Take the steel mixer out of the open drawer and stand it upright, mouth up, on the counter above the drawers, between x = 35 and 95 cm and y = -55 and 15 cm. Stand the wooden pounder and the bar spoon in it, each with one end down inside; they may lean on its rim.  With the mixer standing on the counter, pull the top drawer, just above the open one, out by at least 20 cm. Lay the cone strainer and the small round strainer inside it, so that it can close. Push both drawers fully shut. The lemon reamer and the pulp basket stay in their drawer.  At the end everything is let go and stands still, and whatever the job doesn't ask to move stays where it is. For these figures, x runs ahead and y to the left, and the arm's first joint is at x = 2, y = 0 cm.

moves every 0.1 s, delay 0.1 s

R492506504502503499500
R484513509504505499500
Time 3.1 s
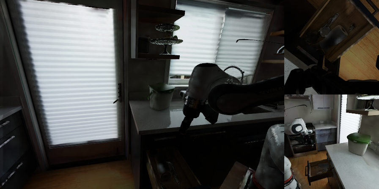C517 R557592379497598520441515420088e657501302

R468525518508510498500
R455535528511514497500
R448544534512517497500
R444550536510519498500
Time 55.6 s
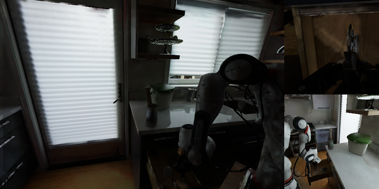C517 R568675385503600496401502485010e595507363

R524413475494506495491
R526411472494507495491
R528412471494507495491
R529414472495507494491
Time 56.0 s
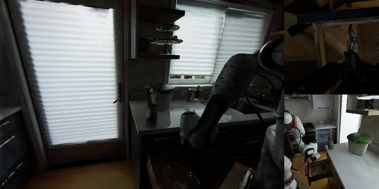C517 R572655381508599487401507488010e615494347

R530417474495507494491
R532419477496507493491
R533422480497507493491
R534423486498507492491
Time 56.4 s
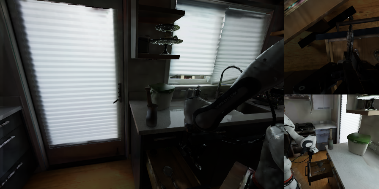C517 R577632372512597478401511492010e638491328

R534423492498508492491
R536425504500508492491
R538427514501509492491
R539438533503508493491
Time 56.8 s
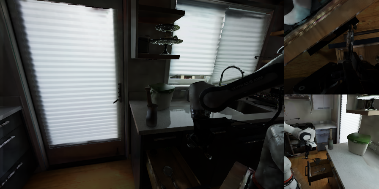C517 R583610369515595472401514495010e654496315

R540448547505508494491
R537466562507507496491
R535480570508505497491
R532493574508503498491
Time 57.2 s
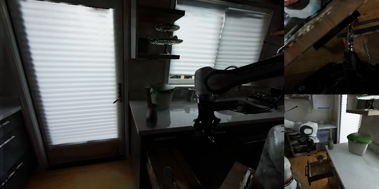C517 R591596381513596476401514502010e657498310

R528503578509502498491
R525509582510501499491
R523512583510501499491
R523513584510501499491
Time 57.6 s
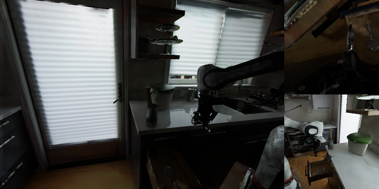C517 R596595401509598484401510505010e652495315

R523513584510501499491
R524513584510500499491
R524513583511500499491
R524512583511500499491
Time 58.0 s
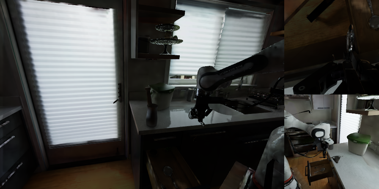C517 R600599423505600493400505506010e645492325

R524512583511500499491
R524512583510500499491
R523513583510500499491
R520518577509501500491
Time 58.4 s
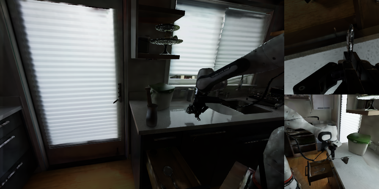C517 R605602445502600504400502506010e638491337

R517523571508501500491
R514527556506501500491
R512529544505501499491
R509527529503500499491
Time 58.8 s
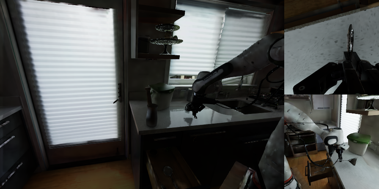C517 R609609463500599511400499506010e631492349

R507524518
R506518511
R506514508
R506509507
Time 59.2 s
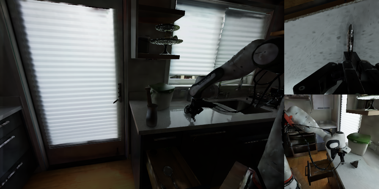C517 R609616467500599512400500506010e626494356

R506507506
R506505504
R506504503
R506503503
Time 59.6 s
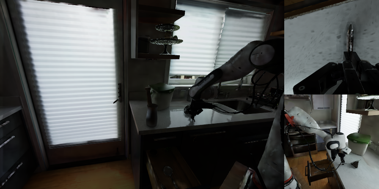C517 R609618468500599513400499506010e625495358

R506503503
R506503502500501499521
R504502502500501500521
R503502501500501500520
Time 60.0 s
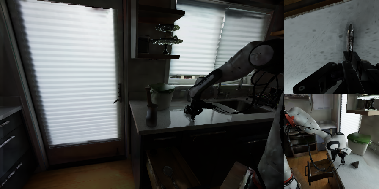C517 R610618469501599513400500506015e625495358

R501500501500500500510
R499498501
R498497501
R498497501
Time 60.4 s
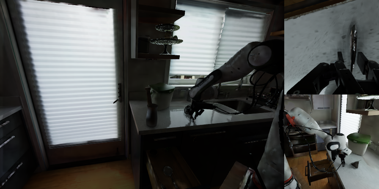C517 R611619469501599513400500507031e624495359

R498498500
R499499499
R499499498
R499499498
R499499498
R499499498
R499499498
R499499498
R499499498
R499499498
R499499498
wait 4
R501500498
R501501498
R501501498
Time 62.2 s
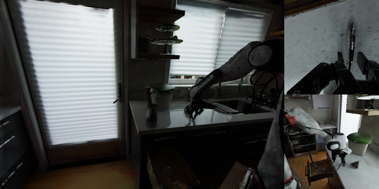C517 R611618469501599514400500506031e625495358

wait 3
R500491498
R499482497
R491471488500499500500
R485463479500498500500
R473469463499496499500
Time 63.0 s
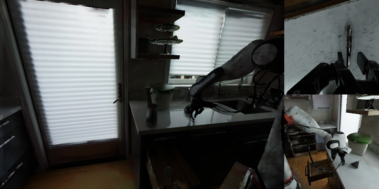C517 R609615467499599512400499505031e627494355

R465478449498495499500
R459490438498494499500
R457498434498493499500
R458504434498493498500
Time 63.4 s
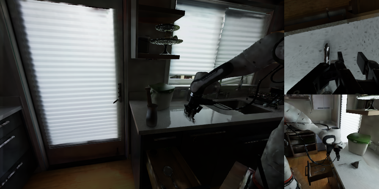C517 R598608454497600509400497499031e632492345

R459507435499493498500
R460514439499494498540
R460521443500495498540
R462532450501496498540
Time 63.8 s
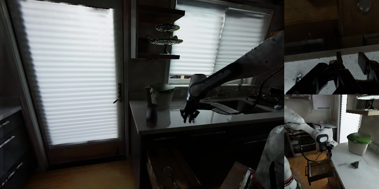C517 R584611434496600504401496490039e636491338

R461541457502497498540
R462552466503498499535
R463561472503499499525
R465570480503500499516
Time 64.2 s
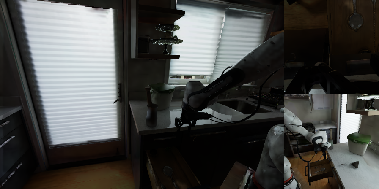C517 R573622418497600502401497485076e633491338

R466576485503500499506
R467580489
R467582491
R467584492502501500500
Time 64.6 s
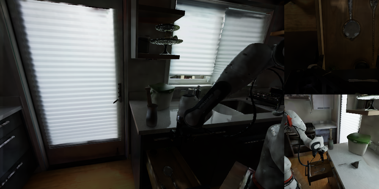C517 R565641411498600504402499482088e620493347

R466584493503501499500
R467575496
R469566497
R474551501
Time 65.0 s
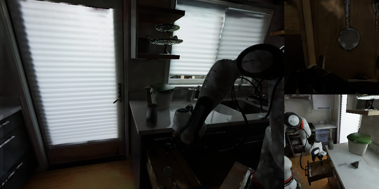C517 R559661407500600505402501482088e602501359

R478539502
R483525503502502502500
R485515503502502502500
R487509502501502502500
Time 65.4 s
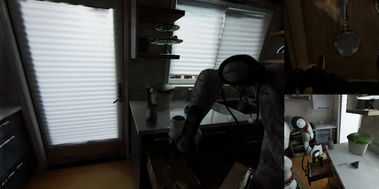C517 R556671406501600505402502482088e592508364

R488506502501502502500
R490506502501502502500
R491506501
R492507500
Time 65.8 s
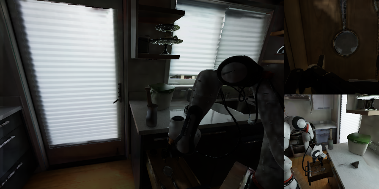C517 R555672407500600506402502482088e591509365

R494506500
R496504500
R499502501
hold
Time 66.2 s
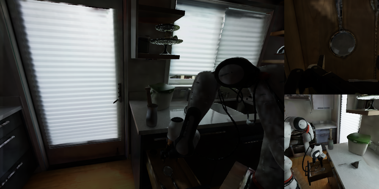C517 R553674407499600506401501483088e590511366

R501498501
R501498500
R501498500
R501498500
R501498500
R501498500
R501498500
R501498499
R500498499
R500498499
R500498499
R501498499
R501499499
R502499499
R502500499
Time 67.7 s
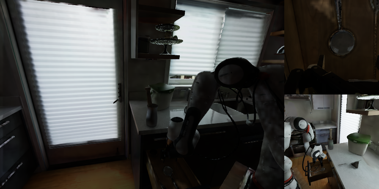C517 R552673407499600507401500484088e589511366

R502500499
R502505499
R501510500
R501520502
R500530504
R499539506
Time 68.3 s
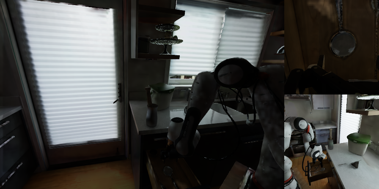C517 R553675407499600506401500484088e589512367

R497544508
R495548509
R494549510
R494546510
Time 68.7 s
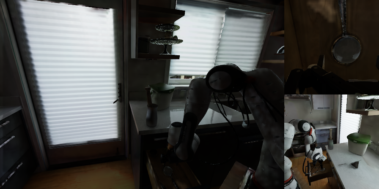C517 R554683407500600506401500484088e585518371

R494541509
R494534509
R495528508
R495523507
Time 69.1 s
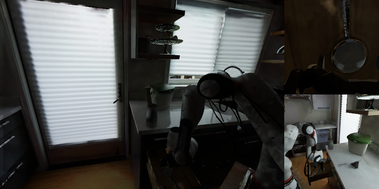C517 R554692408500600506401501484088e580526375

R496520507
R496517506
R496516506
R497514505
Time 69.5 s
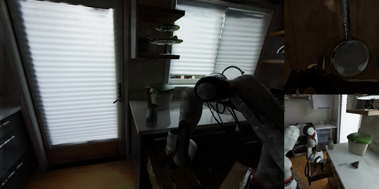C517 R553695408500600506401501484088e579529377

R497512505
R497511505
R497510505
R497510505501499501460
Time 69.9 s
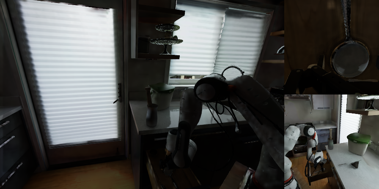C517 R553696408500600506401501484088e578530377

R498509504501499501460
R499507502501499500460
R500504501500499500460
R500502500500499499460
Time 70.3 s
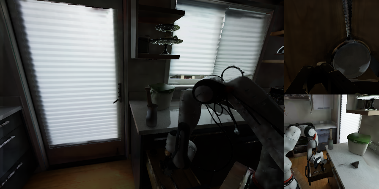C517 R552698409499600507401500484067e577532378

R501502500500499499460
R501502499500500499460
R501502499
R502502499
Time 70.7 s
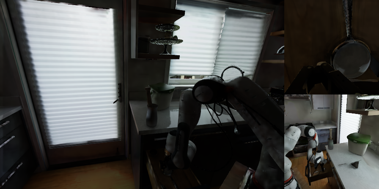C517 R552698410498600507401500483067e578531378

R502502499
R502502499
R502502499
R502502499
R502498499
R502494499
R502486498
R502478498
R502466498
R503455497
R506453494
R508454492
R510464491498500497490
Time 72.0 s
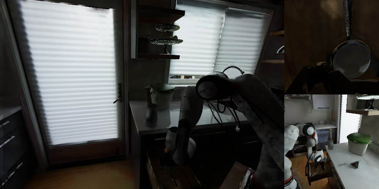C517 R550691411497600508401498483067e580527376

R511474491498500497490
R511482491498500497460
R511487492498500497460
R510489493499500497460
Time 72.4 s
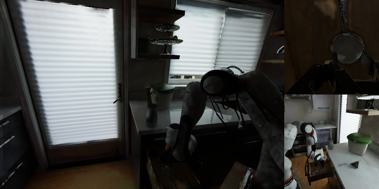C517 R550686411497600508402498483044e583522374

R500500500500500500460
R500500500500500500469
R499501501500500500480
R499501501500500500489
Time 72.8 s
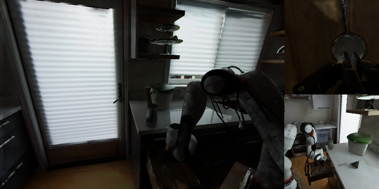C517 R551686410498600507402499483006e583521374

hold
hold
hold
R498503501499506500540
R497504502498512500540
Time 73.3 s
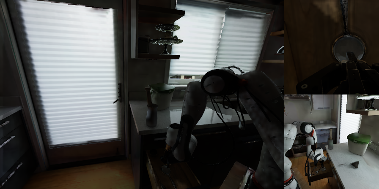C517 R551686410498600507402499483002e583521374

R496506502497517500540
R494507502496520500540
R492508501495522500540
R491509501495523500540
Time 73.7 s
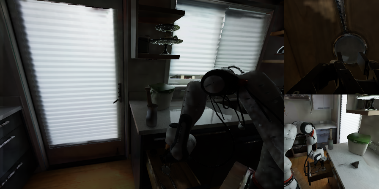C517 R551686411499600505400499495037e583522374

R491510502495523500540
R491510502495523499537
R493512501496518500527
R494513500498512500518
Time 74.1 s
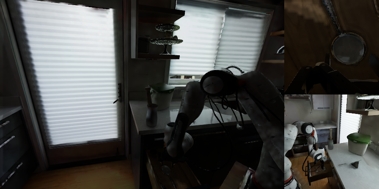C517 R550687412500600502401500514074e583523375

R495517499498508500508
R496521498499506500500
R495524499499505500500
R495526499499505501500
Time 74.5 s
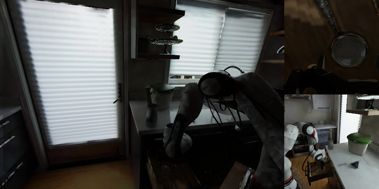C517 R550691411501600500402501518088e581525376

R494525501500504501500
R493522502500504502500
R493518503501504502500
R493515502501504502500
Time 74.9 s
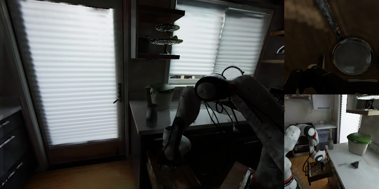C517 R550696411502600499402502519088e579529378

R493513502502504502500
R493511502502504502500
R493509502502504502500
R493507502501504502500
